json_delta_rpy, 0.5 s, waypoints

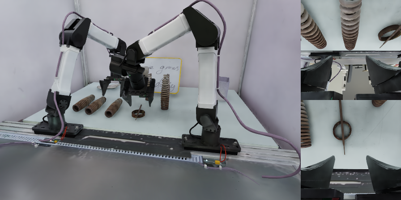R 149 -15 98, 62 0 -79, 3 -100 3, 81. L 237 150 99, -28 0 -96, 2 -100 0, 82. Camera -598 -197 403, 92 17 -36, 18 -98 0

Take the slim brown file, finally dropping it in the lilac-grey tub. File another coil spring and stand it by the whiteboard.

{"right": {"position": {"x": 7.7, "y": 19.1, "z": 13.2}, "rotation": {"roll": 0.8, "pitch": -5.1, "yaw": 2.2}, "grip": 0.96}, "left": {"grip": 0.97}}
